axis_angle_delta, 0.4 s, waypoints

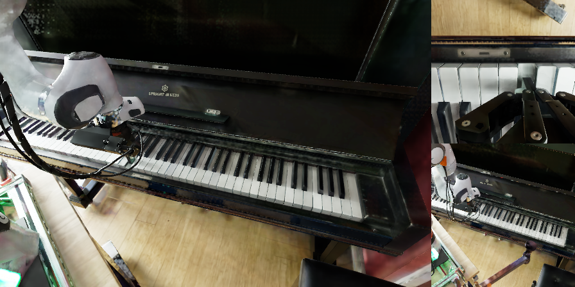R 344 89 4, -1 0 -100, -49 87 0, 0. Camera 225 -464 549, 46 53 -71, 72 -70 -5

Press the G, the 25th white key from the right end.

position: 2.2 -3.9 3.2; rotation: 0.64 0.66 0.38 0.1
